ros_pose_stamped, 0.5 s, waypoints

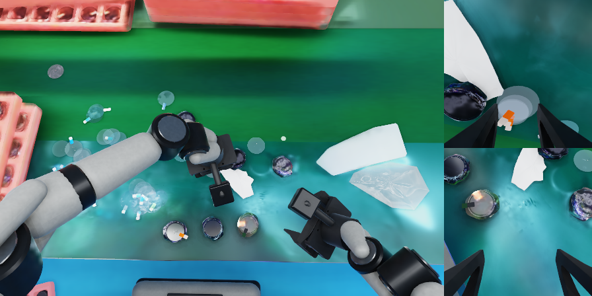R 351 -262 78, 32 53 -79, 85 -52 0, 68. L 473 -79 36, 0 0 -100, -29 96 0, 37. Camera 257 -121 794, 32 2 -95, 1 -100 -2
right_pose: {position: {x: 0.3514, y: -0.2619, z: 0.0783}, orientation: {x: -0.824, y: -0.463, z: -0.284, w: 0.160}}
right_gripper: {position: 0.0679}
left_pose: {position: {x: 0.4728, y: -0.0790, z: 0.0363}, orientation: {x: 0.148, y: -0.989, z: -0.001, w: 0.001}}
left_gripper: {position: 0.0367}

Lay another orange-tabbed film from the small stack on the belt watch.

right_gripper: {position: 0.0694}
left_pose: {position: {x: 0.4048, y: -0.0767, z: 0.0406}, orientation: {x: 0.271, y: -0.963, z: -0.002, w: -0.003}}
left_gripper: {position: 0.0320}
